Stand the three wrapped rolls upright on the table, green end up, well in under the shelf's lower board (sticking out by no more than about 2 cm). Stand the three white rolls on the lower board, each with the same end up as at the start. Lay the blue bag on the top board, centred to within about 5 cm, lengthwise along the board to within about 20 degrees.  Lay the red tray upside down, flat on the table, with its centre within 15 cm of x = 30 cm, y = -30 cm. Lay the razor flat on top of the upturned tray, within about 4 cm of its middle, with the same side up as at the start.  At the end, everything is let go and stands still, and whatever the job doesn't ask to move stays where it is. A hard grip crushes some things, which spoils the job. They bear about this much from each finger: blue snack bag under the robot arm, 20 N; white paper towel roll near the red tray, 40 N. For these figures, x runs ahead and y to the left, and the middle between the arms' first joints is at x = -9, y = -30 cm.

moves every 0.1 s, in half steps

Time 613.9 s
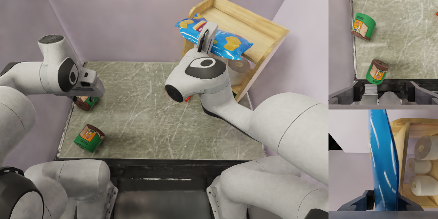C559 R550607391551503586499600497022e580571249 L418661356499600491600500499059e430572246

R570520589
R565518592
R563514597
R558516596
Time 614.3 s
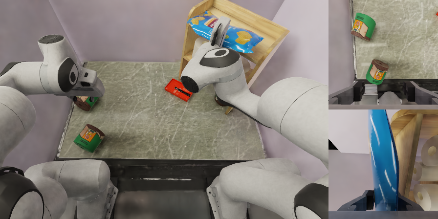C559 R562609401551503586501600496022e579569254 L418661356499600491600500499059e430572246

R553518596501502506500
R536526578501502506500
R521532564501500506500
R508536551501500506500
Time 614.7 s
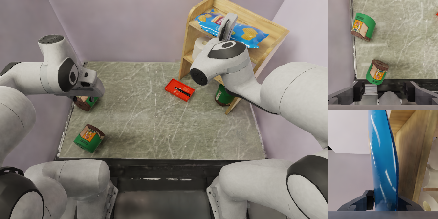C559 R570612409552503585501600496022e579568262 L418661356499600491600500499059e430572246

R502538540501500506500
R498528533503500505500
R495518528503500505500
R493510525503500505500
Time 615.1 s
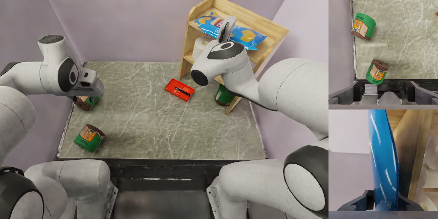C559 R571615411552504586500600495022e578567265 L418661356499600491600500499059e430572246

R494504522503500505500
R494504522503500505500
R494504522503500505500
R494506522
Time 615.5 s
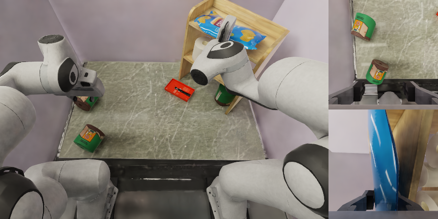C559 R570615412551504586499600496022e578567266 L418661356499600491600500499059e430572246

R496506516
R497504511
R500500504
hold
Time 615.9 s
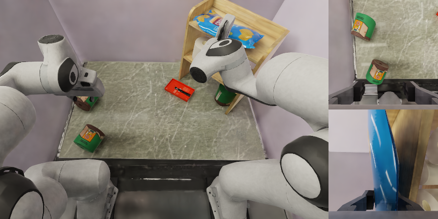C559 R570616414551505586498600496022e578567269 L418661356499600491600500499059e430572246

R501500495
R500500493
R500500493
R500500493
R500500493
R499500494
R499500494
R499500494
R499500494502500499540
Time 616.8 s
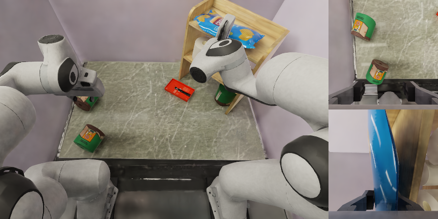C559 R570616414552504585498600496028e578567269 L418661356499600491600500499059e430572246

R499500494502500499540
R499500494500500500540
R500500496500500500522
R500500496500500500510
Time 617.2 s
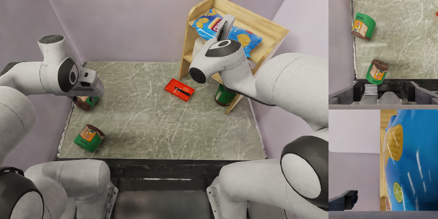C559 R570616414552504585498600497077e578567269 L418661356499600491600500498059e430572246

R500498496
R500498496
hold
R500516496
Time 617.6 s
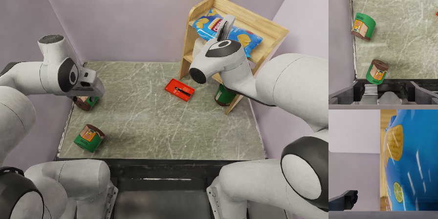C559 R570616414552504585498600497077e578567269 L418661356499600491600500498059e430572246

R498534497
R497550499
R497558502
R491548508502516499500
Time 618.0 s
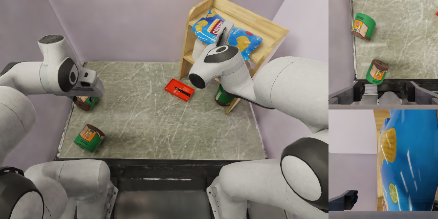C559 R570621412552502585499600498077e578567269 L418661356499600491600500498059e430572246

R486538512501532497500
R485532522502540499500
R484530532498544501500
R499528549494532501500
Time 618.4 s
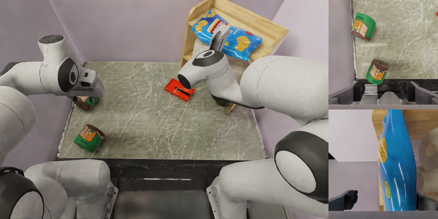C559 R569622410566496575501600505077e576567274 L418661356499600491600500498059e430572246

R514526561490522503500
R529526566489512504500
R540524565487510505500
R543522563488508503500
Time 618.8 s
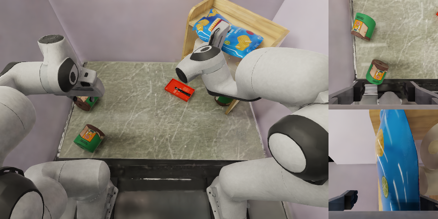C559 R572622415570496572501600505077e575567281 L418661356499600491600500498059e430572246

R545522566488506503500
R534520559489502502500
R522520550489500502500
R511522542488500500500
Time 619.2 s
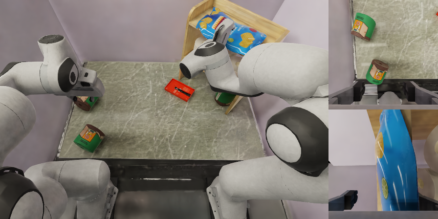C559 R576622419571497570500600504077e575567283 L418661356499600491600500498059e430572246

R505520536488500500500
R486520515490500499500
R468520497491500501500
R450518478491500501500
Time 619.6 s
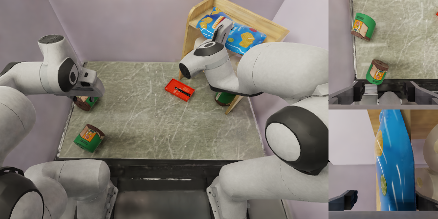C559 R574623419570498571501600503077e575567284 L418661356499600491600500498059e430572246

R437516458492502502500
R435516440492504502500
R438514429494506501500
R444510424493506500500
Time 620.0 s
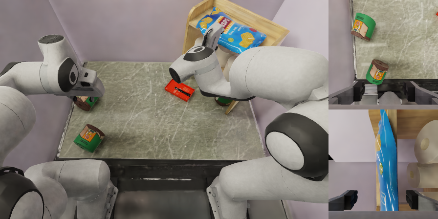C559 R564624414569498572500600503077e574567282 L418661356499600491600500498059e430572246

R449506421493506500500
R469506439494506501500
R487504457494506501500
R503506473494506501500
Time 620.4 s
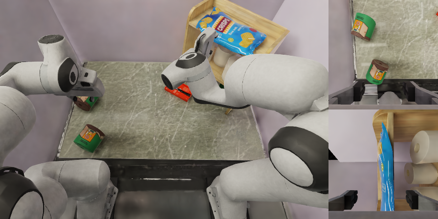C559 R557624407569497572501600503077e573567278 L418661356499600491600500498059e430572246

R509508483492506502500
R509510483492506502500
R510510485492506502500
R506506487494504501500
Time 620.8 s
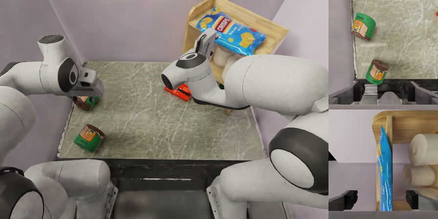C559 R558625406570499571500600501077e573567278 L418661356499600491600500498059e430572246

R504502491
R500500493
hold
hold
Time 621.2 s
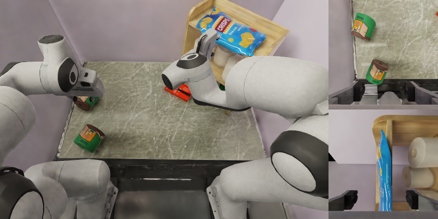C559 R559625405571500570500600500077e573567277 L418661356499600491600500498059e430572246

R496502500
R497502502
R497502502
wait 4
R500504496503512512500 L521516509500518500477
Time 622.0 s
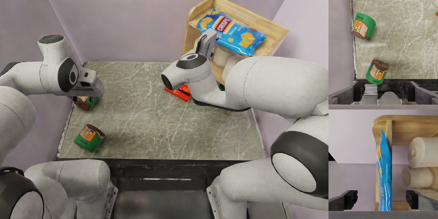C559 R558625404571501570499600499077e573567276 L418661356499600491600500498052e429572247

R500506488508524526500 L542530517502534499477
R497504483513536539500 L570552529502552499490
R495500484518544547500 L589568538502562499510
R493504488518548552500 L605582546501568497500
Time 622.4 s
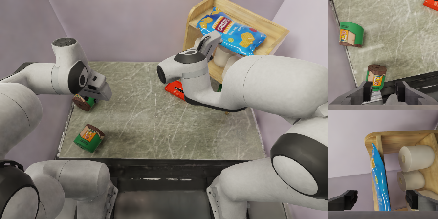C559 R559626399581514558480598504077e573567276 L427666359498600492596500472035e427571251

R493510492519550553500 L610586550501570497500
R493514495519552553500 L615588556501570497500
R493518495519554553500 L620588560500568496500
R493518495518554552500 L626586566500564496500
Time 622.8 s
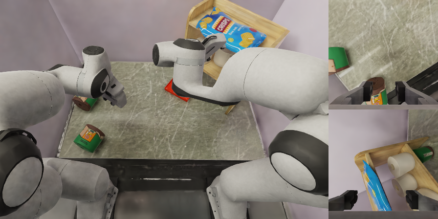C559 R559627394586534539456588519077e573567278 L443678365496600494579500439035e427568267

R493518495517556553500 L629584571499560494500
R497516495517556553500 L631582574499556494500
R504516495517556553500 L632582576499552494500
R509514495517558553500 L633582578500554493500
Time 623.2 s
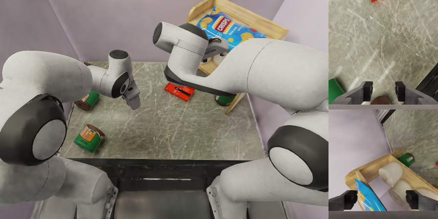C559 R557629391581554523442573535077e573567279 L458688373495600495560499420035e432568284

R511514491517558553500 L633582578500556493500
R514512488516558551500 L632584576500562493500
R514508485517556550500 L629584575501566495500
R519506480518556552500 L626582575501568495500
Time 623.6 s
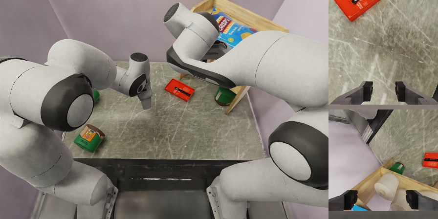C559 R557632387565576504436551558077e574567279 L478700384497600496528497404035e440574304

R521504476519556553500 L624580574502570496500
R525504472519556553500 L626576577502570496500
R529508467520556551500 L629570583502570496500
R534514459519556549500 L633562590503566494500
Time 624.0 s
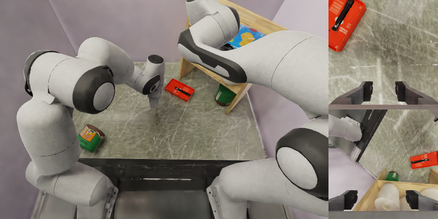C559 R558632383540592496443528577077e577567273 L495710394497600498492498400035e448584319

R537518456520558546500 L637554597501562495500
R538518455520564542500 L635544602501556495500
R537518453519568537500 L634534605501550497500
R536518454515572530500 L635524609501544497500
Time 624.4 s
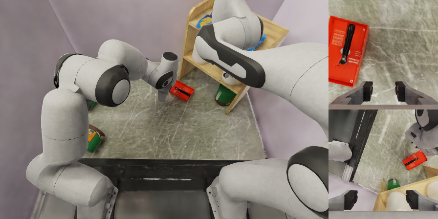C559 R561634378519598495461512591077e580567264 L510716406498600499466499406035e453595330

R534518455515574526500 L636518611501540497500
R532516459514576520500 L629514608501536497500
R531516461512578516500 L621512601500532496500
R532514463509580511500 L586512573500520496500
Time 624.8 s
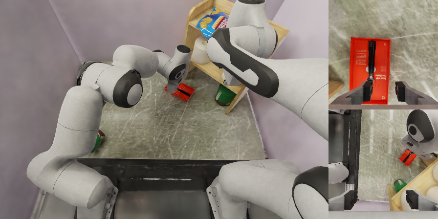C559 R564636372505600497494503600077e580569255 L526717420498600499448499415035e461610339

R530514464507580508500 L557510546501510497500
R500500500500500500500 L500500500500500500500
R500500500500500500500 L500500500
R497500506 L496500493
